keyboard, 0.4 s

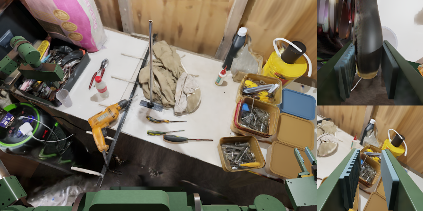R 428 616 146, 2 34 94, 94 -33 10, 22. L -474 870 519, 1 100 0, 100 -1 -8, 24. Camera 1034, 1 90 43, 100 -2 0

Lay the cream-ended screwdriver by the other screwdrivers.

R> x1 L> d201 r99 s98 i10 e40 l7 x24
